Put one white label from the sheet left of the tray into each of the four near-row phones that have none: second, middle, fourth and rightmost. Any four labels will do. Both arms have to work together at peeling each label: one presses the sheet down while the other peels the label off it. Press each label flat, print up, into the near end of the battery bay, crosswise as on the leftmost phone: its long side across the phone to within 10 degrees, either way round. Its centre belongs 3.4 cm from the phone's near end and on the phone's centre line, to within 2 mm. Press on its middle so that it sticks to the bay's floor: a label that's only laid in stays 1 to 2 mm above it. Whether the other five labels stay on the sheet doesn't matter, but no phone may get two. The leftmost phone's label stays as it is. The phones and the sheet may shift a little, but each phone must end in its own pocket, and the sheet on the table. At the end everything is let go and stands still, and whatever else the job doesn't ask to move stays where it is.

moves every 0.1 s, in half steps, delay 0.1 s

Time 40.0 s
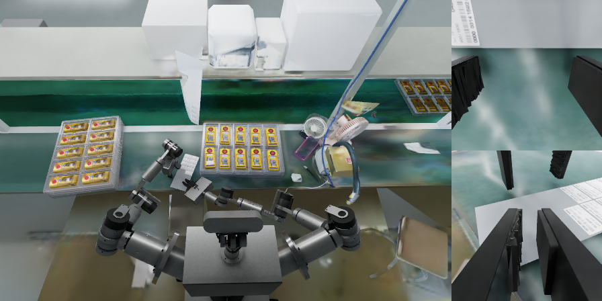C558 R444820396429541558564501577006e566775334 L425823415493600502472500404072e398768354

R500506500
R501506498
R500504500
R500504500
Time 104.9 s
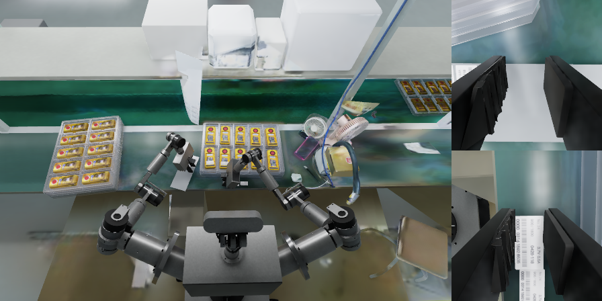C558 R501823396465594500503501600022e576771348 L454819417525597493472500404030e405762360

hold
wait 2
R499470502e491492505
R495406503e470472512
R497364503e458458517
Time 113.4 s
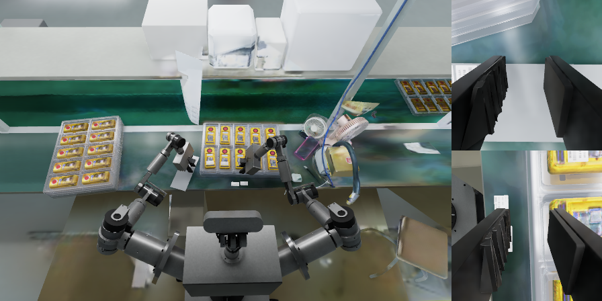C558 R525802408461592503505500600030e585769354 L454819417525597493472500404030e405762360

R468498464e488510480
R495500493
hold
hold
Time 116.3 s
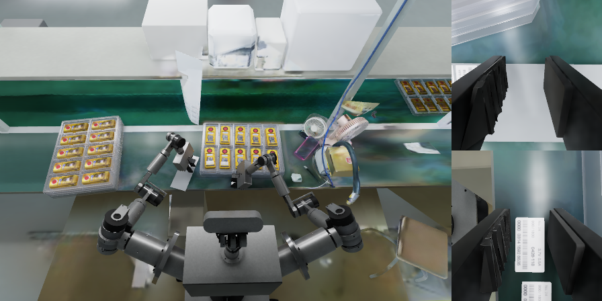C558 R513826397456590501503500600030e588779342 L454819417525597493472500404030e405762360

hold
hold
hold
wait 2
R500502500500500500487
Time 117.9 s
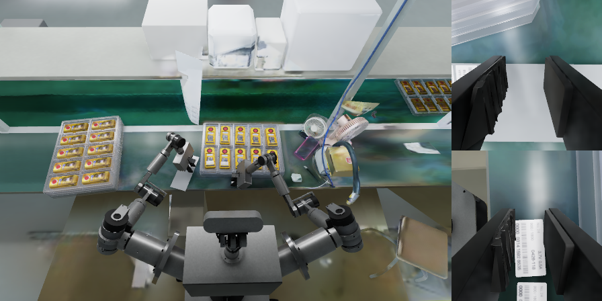C558 R513826397456590501503500600023e588779342 L454819417525597493472500404030e405762360

R499472502
R499480502
R499492502
hold
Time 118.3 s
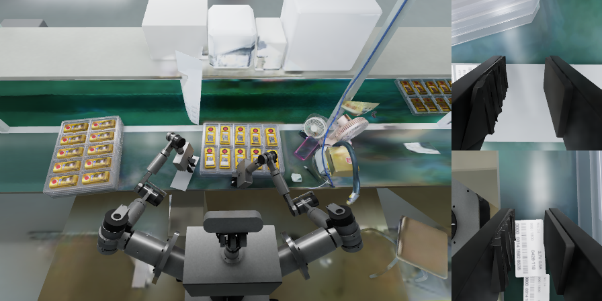C558 R514822396456590501503501600023e587778343 L454819417525597493472500404030e405762360

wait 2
R499472502e495494509
R497410503e486476530
R497370503e481462546
R499392504e484466539
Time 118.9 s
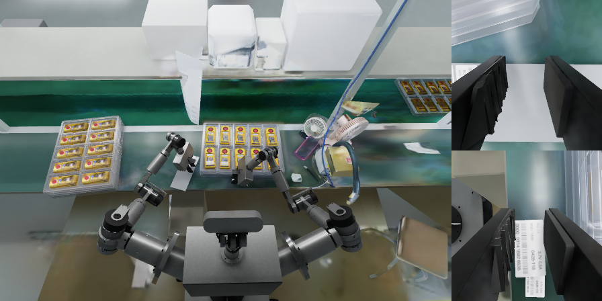C558 R514810396457590500503501600023e586775347 L454819417525597493472500404030e405762360

R499454504e493486515
R499492502
hold
hold
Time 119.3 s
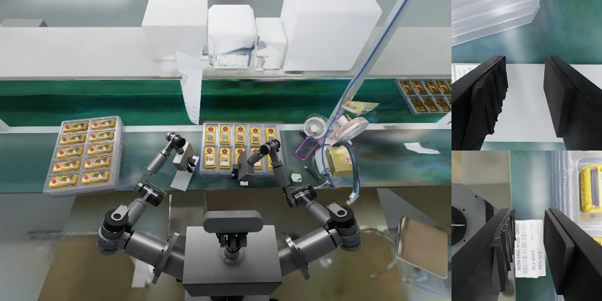C558 R514800397456590501503500600023e584771351 L454819417525597493472500404030e405762360

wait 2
R503502515e499496504
R511510553e496484517
R520520586e494470529
R527526597500498500500e492462535
R527532584500496500500e492460535
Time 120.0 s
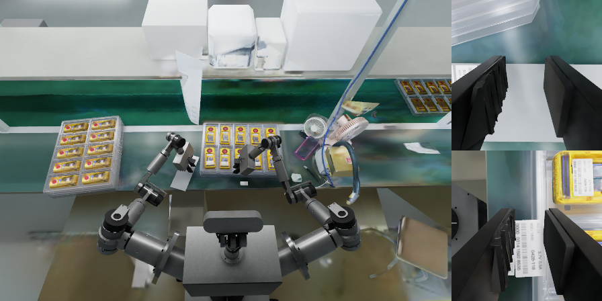C558 R517804410456590501502500600023e583767355 L454819417525597493472500404030e405762360

R519526562500494500500e494464529
R511516534499494502500e496474520
R504506511e498490509
hold
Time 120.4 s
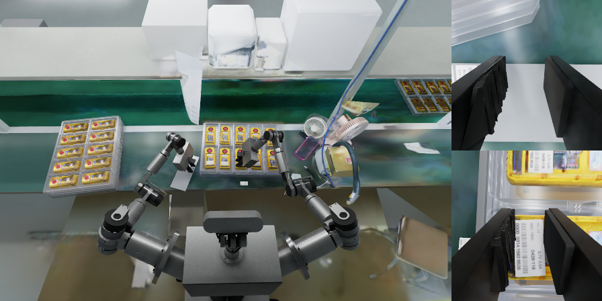C558 R520808421456590499498500600023e582761360 L454819417525597493472500404030e405762360

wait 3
R502502501
R500502503500502500500
R501500506500504500500
R502500504
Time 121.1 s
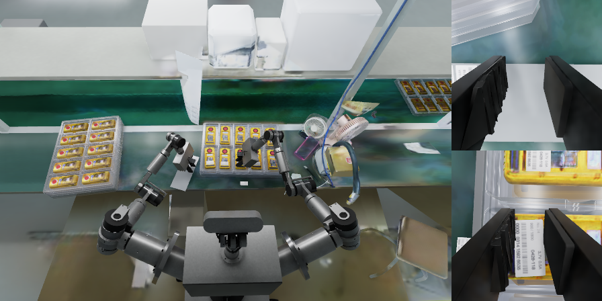C558 R520808422456590499499500600023e582761360 L454819417525597493472500404030e405762360

R502502504500504500500
R501502506
R502502504
R502500504500502500500
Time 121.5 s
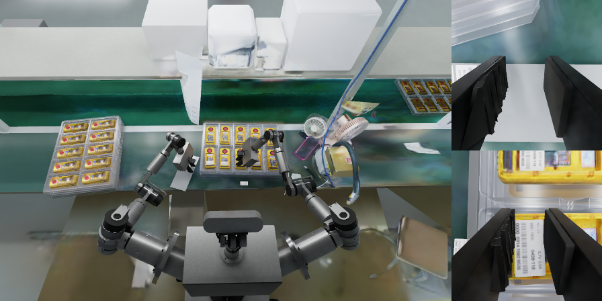C558 R521808423456590500501500600023e582761361 L454819417525597493472500404030e405762360

R502500504500504500500
R502502504
R502502504500504500500
R502502504
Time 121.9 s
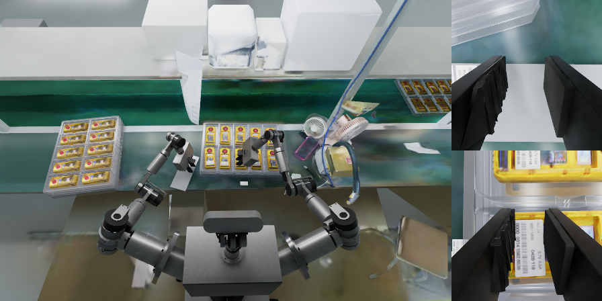C558 R521809424456590501503500600023e582761361 L454819417525597493472500404030e405762360

hold
hold
hold
hold
R498500499
R497500497
R497502497
R497500497
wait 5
R498500499498500499514
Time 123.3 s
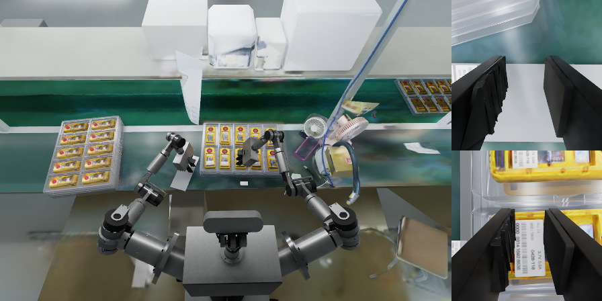C558 R521809424456590502504500600023e582761360 L454819417525597493472500404030e405762360

R500500500500500500505
R500500500500500500495
hold
hold
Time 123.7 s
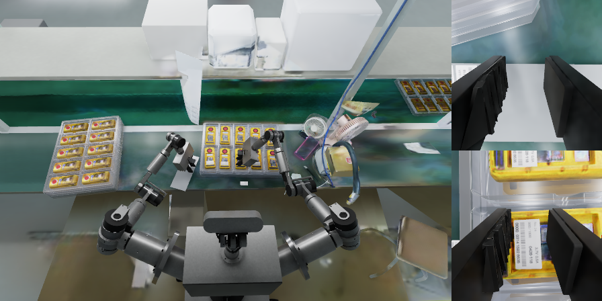C558 R521809424456590502505500600028e582761360 L454819417525597493472500404030e405762360

hold
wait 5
R500500500500500500471
R500500500500500500471
hold
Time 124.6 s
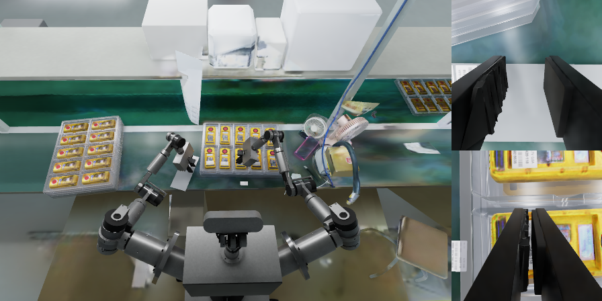C558 R521809424456590502505500600001e582761360 L454819417525597493472500404030e405762360

hold
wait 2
R504508498
R508518496
R504518498
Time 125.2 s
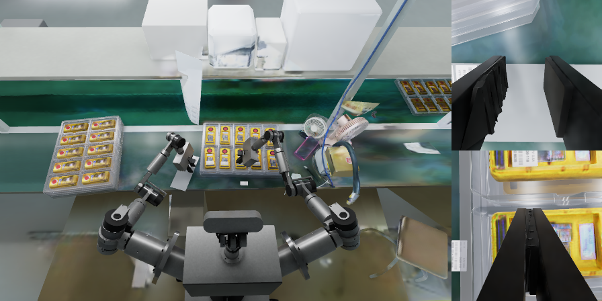C558 R521810424456590502505500600000e582761360 L454819417525597493472500404030e405762360

R501514498
R500508500
hold
hold
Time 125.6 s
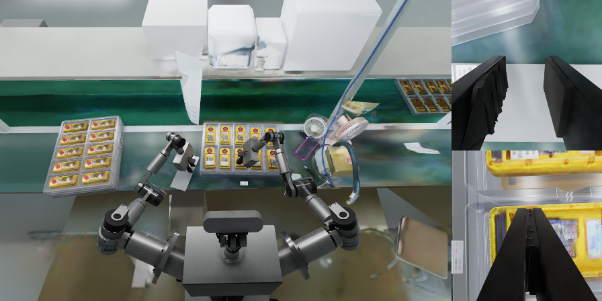C558 R521811424456590502505500600000e582762360 L454819417525597493472500404030e405762360

hold
R501488498
R501478498
R499472502
R499472502502500501530
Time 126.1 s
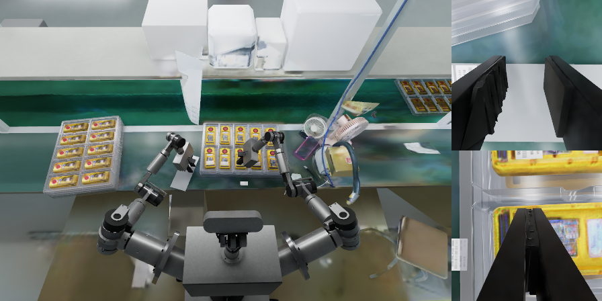C558 R522810423456590501504501600000e582762360 L454819417525597493472500404030e405762360

R500472500502500501530
R500472500500500500510
R500472503
R500482503
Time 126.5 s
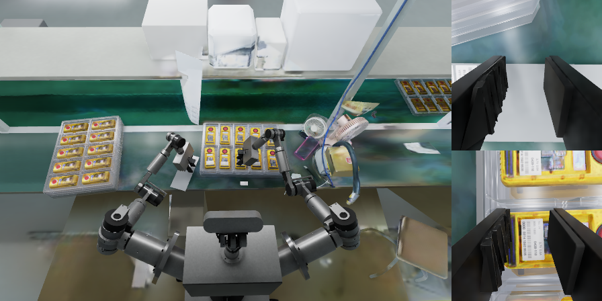C558 R521804423456590501504500600030e582760361 L454819417525597493472500404030e405762360

R499494502
hold
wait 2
R505500491498502499500e501506496
R511500468499502494500e504524483
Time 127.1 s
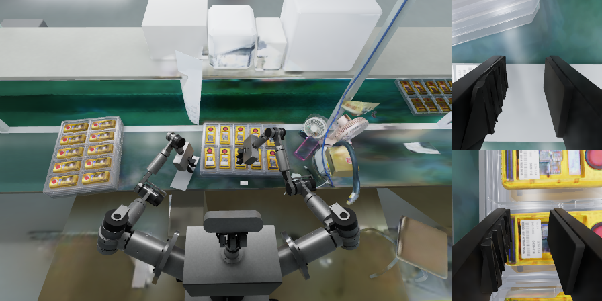C558 R522802423456590502504500600030e582761361 L454819417525597493472500404030e405762360

R516498439501502493500e510540469
R520500416500500490500e513550459
R523502405499498489500e514548455
R518504411499498492500e513540459
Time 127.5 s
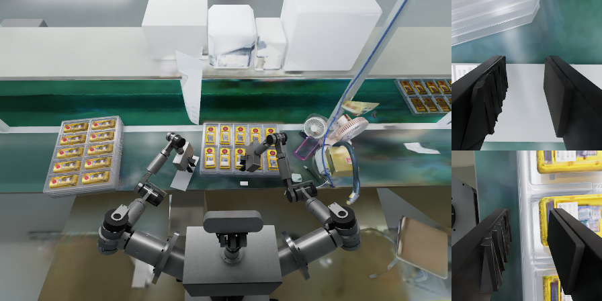C558 R526801409462593502506500600030e584768355 L454819417525597493472500404030e405762360

R510502441e510526472
R505500478e503510490
R503502497
hold
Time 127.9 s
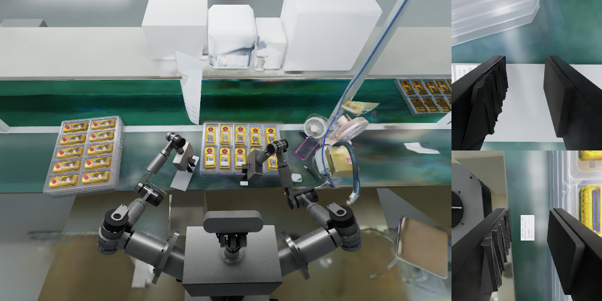C558 R528802398465594502505500600030e586773349 L454819417525597493472500404030e405762360

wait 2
R499526502e502506491
R495586503e510526469
R498630496e518538453
R506610489498500496500e517530460
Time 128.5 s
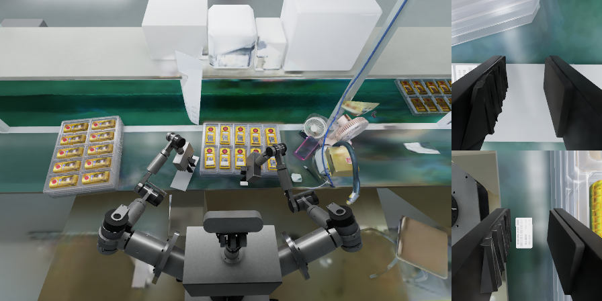C558 R527813399464593503505499600030e587776346 L454819417525597493472500404030e405762360

R505548491e507512482
R500508497
hold
hold
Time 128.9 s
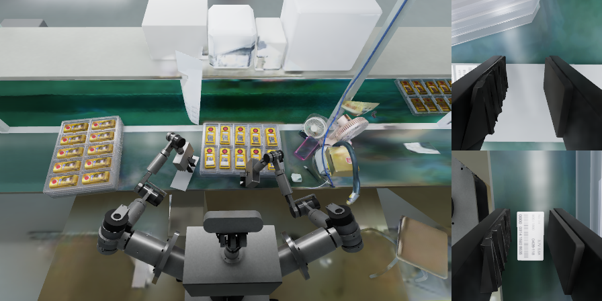C558 R528824398466594501505501600030e588779341 L454819417525597493472500404030e405762360

hold
R500502500
R500506500
R499506502
R497506500
R498506499
hold
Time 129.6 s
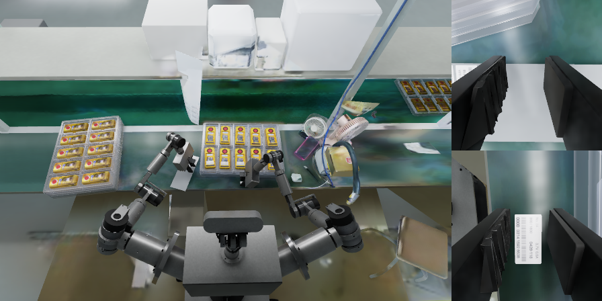C558 R527824398466594502505500600030e588779341 L454819417525597493472500404030e405762360

R500504500e513500506
R500504500e515500507
R502504501
R502506501
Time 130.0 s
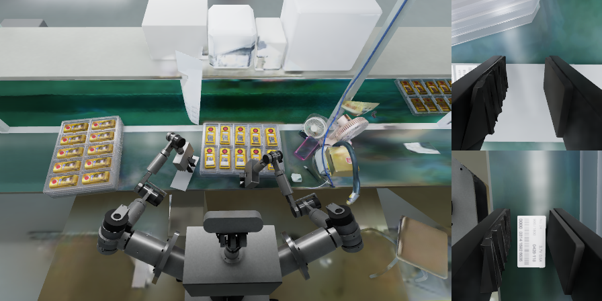C558 R527825398466594501504500600030e590779342 L454819417525597493472500404030e405762360

R502506501
R500504500
R500504500
R500506500
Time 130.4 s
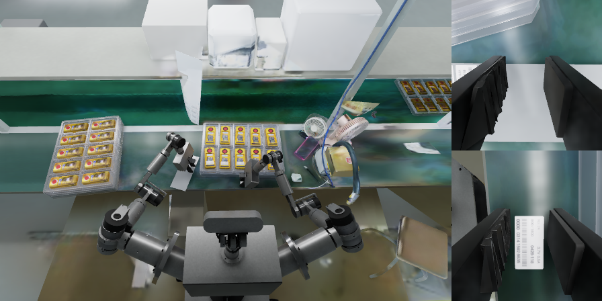C558 R527826398466594502505500600030e590779342 L454819417525597493472500404030e405762360

R500506500
hold
R503504500e510502503
Re510502503
